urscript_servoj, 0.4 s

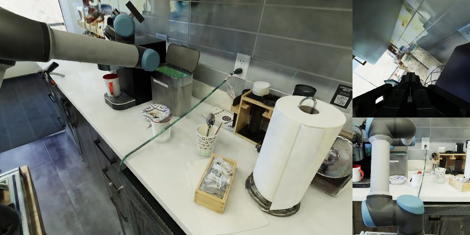R joints -177 -56 74 -192 -31 46, 727 388 431, 46 89 -6, 53 -32 -78, 1. Camera 225 -577 555, 55 63 -55, 75 -66 1
servoj([-3.0857, -0.9712, 1.2893, -3.3490, -0.5348, 0.8082])
rq_move(251)

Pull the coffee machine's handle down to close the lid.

servoj([-3.0738, -1.0554, 1.4088, -3.3877, -0.5528, 0.6544])
rq_move(254)
